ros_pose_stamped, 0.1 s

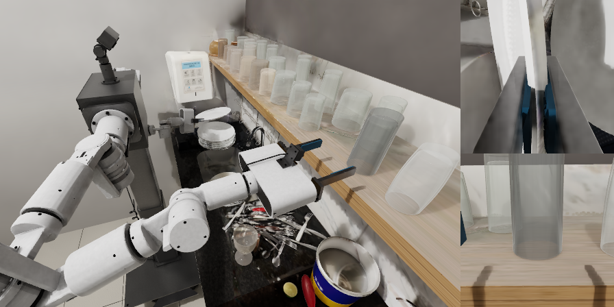R 498 -659 806, 99 0 11, 0 -100 0, 93. L 420 434 355, 83 46 -32, -14 -37 -92, 4. Camera 180 -932 1083, 25 76 -60, 95 -31 0
right_pose: {position: {x: 0.4976, y: -0.6591, z: 0.8058}, orientation: {x: -0.668, y: -0.002, z: -0.745, w: 0.001}}
right_gripper: {position: 0.0935}
left_pose: {position: {x: 0.4204, y: 0.4344, z: 0.3554}, orientation: {x: -0.746, y: 0.318, z: -0.357, w: 0.463}}
left_gripper: {position: 0.0044}

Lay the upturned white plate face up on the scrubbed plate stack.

right_pose: {position: {x: 0.4976, y: -0.6591, z: 0.8058}, orientation: {x: -0.668, y: -0.001, z: -0.744, w: 0.001}}
right_gripper: {position: 0.0940}
left_pose: {position: {x: 0.4208, y: 0.4317, z: 0.3579}, orientation: {x: -0.743, y: 0.323, z: -0.354, w: 0.468}}
left_gripper: {position: 0.0000}
